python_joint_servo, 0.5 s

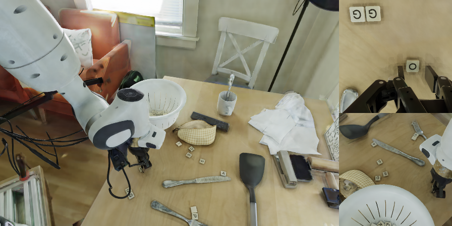R joints 11 19 -3 -146 1 164 10, 438 64 22, -1 0 -100, 3 100 0, 37. Camera 322 -340 686, 37 62 -69, 86 -51 -1
arm.servo_j([0.193, 0.329, -0.045, -2.553, 0.025, 2.866, 0.172])
arm.gripper.move(0.037)

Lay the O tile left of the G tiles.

arm.servo_j([0.189, 0.352, -0.041, -2.555, 0.029, 2.893, 0.171])
